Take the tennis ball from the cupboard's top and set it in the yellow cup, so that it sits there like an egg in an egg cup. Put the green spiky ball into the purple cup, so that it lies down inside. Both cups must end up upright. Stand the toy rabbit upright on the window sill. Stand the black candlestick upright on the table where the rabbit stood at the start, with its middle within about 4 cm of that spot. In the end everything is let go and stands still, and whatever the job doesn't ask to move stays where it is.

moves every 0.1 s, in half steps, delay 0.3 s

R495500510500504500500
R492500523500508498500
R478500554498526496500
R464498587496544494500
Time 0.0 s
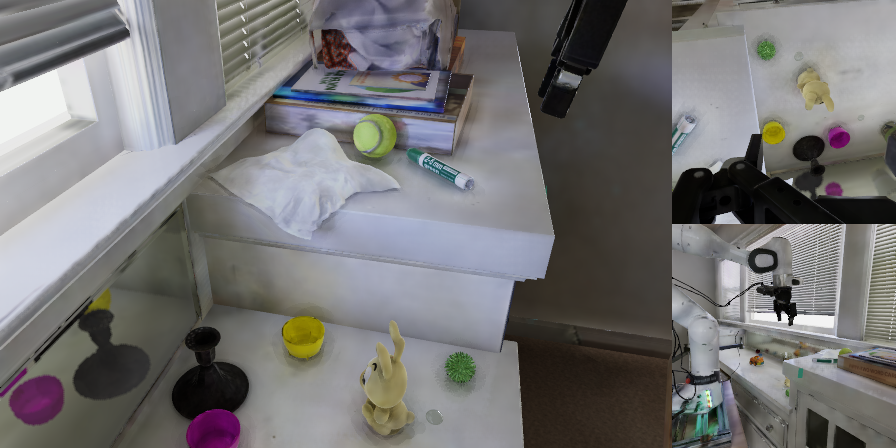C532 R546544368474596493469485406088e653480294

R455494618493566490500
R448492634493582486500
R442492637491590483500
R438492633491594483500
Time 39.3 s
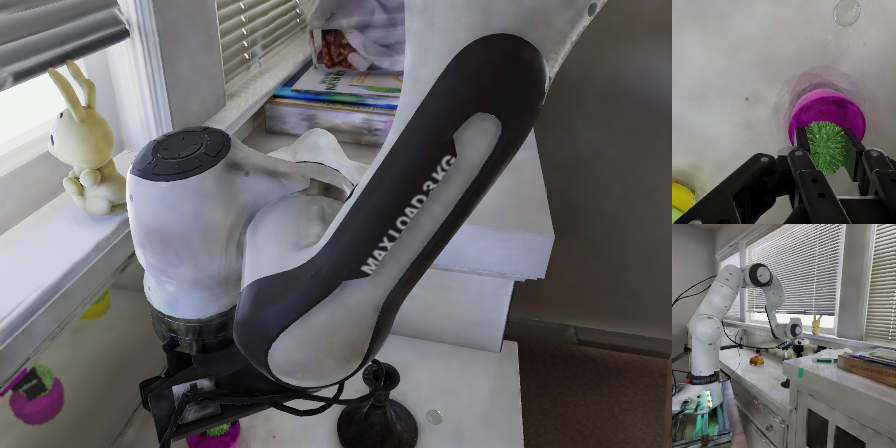C532 R464624347493599515409500458029e560487326

R497500486
R499500490
R502500496
hold
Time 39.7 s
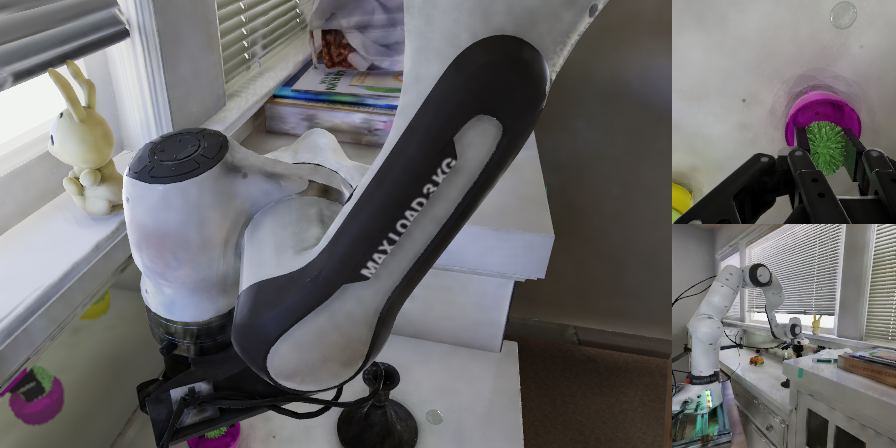C532 R464624346493599515409500458029e560487326

hold
hold
hold
hold
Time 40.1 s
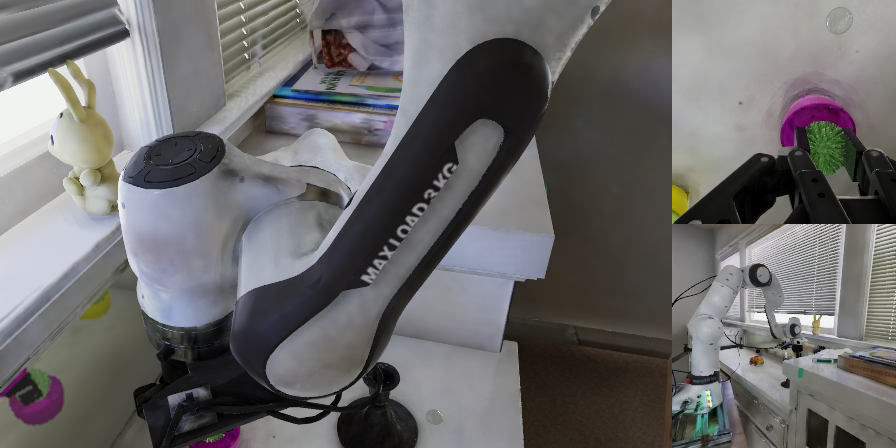C532 R463624345493599516410500457029e560487325

hold
R502502500500498500525
R502502500500498500525
R502502500500498500525
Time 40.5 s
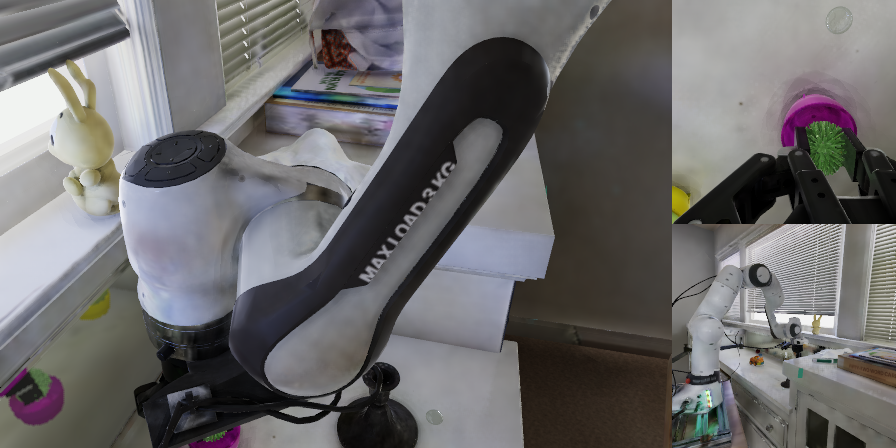C532 R463624345493599515409500458029e560487325

R502502500500498500518
R502486500500500500509
R502474500
R510436497500500500511
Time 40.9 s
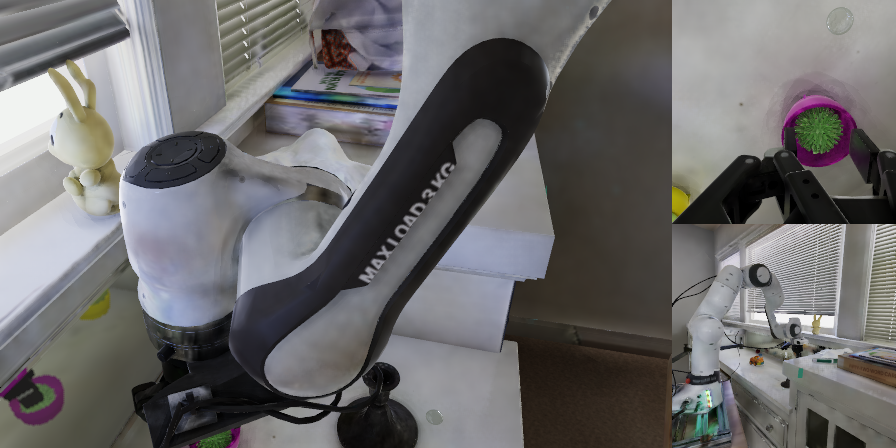C532 R463624345493599515410500457049e560487325

R520398495500500500511
R537372489500500500533
R555360484500500500525
R561382483500500500523
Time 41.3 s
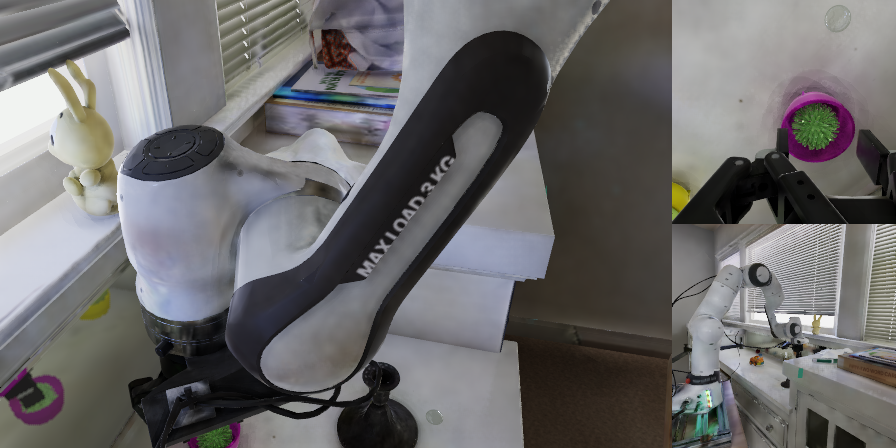C532 R463622345493599515410500457059e561486324

R559410488500500500515
R547448490500500500507
R536476495
R528492496
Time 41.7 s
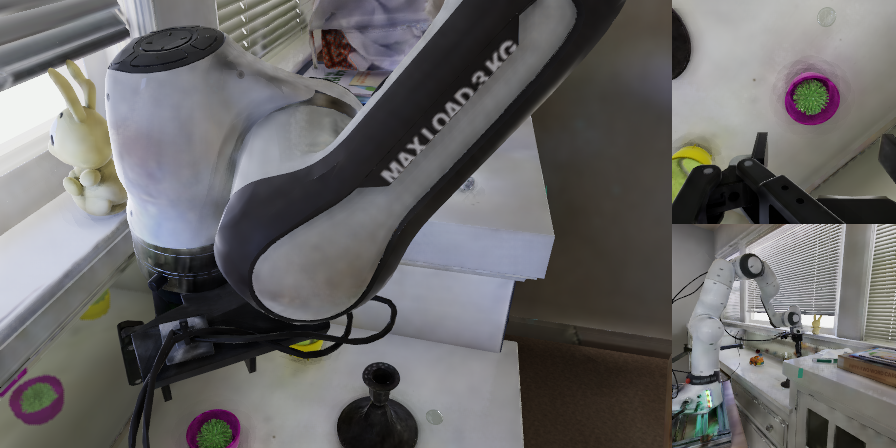C532 R466604344493599515410500457085e571479321

R522498496
R518496499
R514494499
R512492499
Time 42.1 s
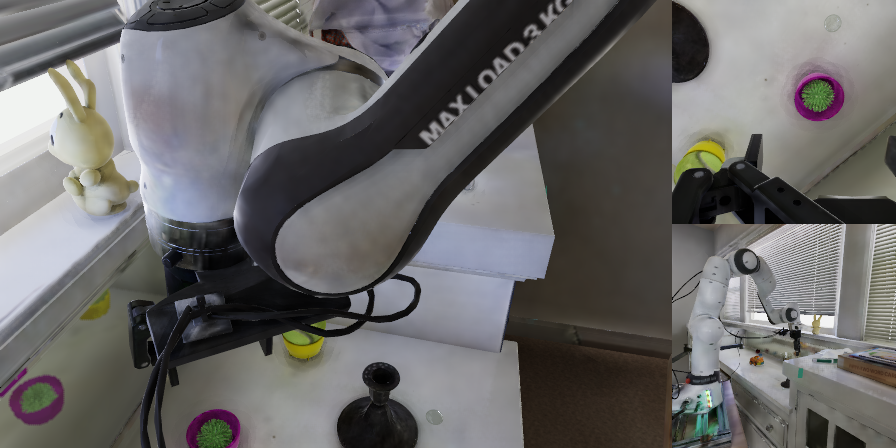C532 R469600343493599516410500457088e576476320

R510492499
R506494500
R502496500
hold
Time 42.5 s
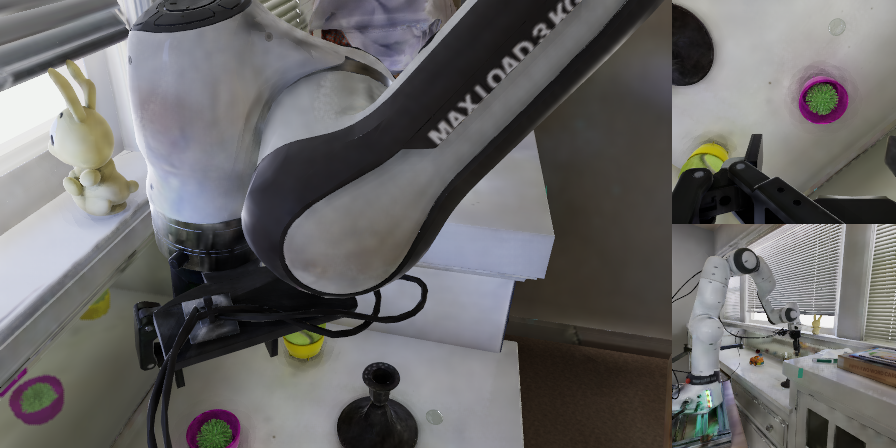C532 R470600343493599515410500457088e577475320

hold
R498504500
R496504500
R496502500
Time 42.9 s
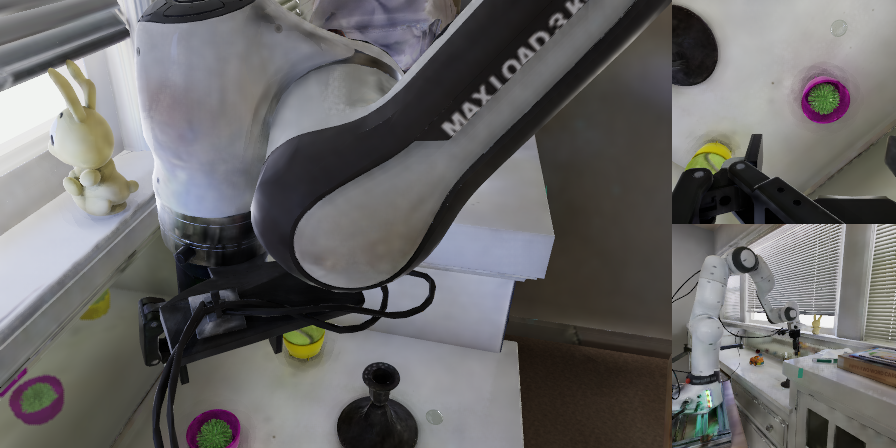C532 R471599343493599515410500457088e578474320

R496502500
R496502500
R496502500
R496502500
R496502500
R496502500
R496502500
R496502500
R496502500
R496502500
R496502500
R496502500
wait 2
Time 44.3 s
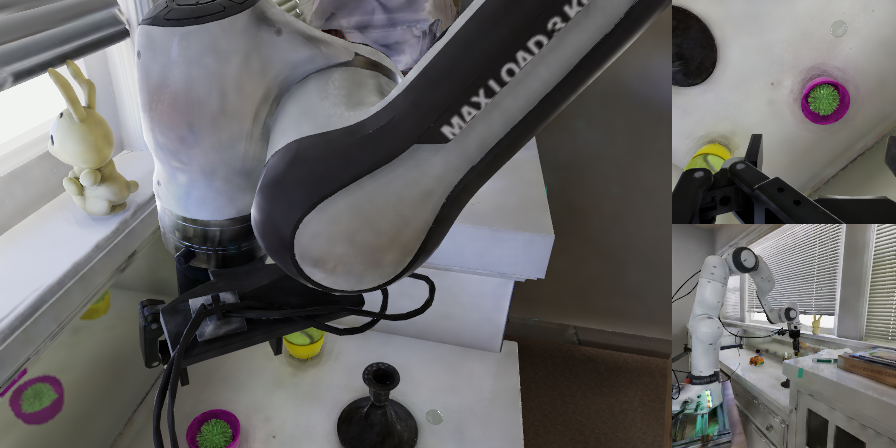C532 R471600343493599515410500457088e578475320

done
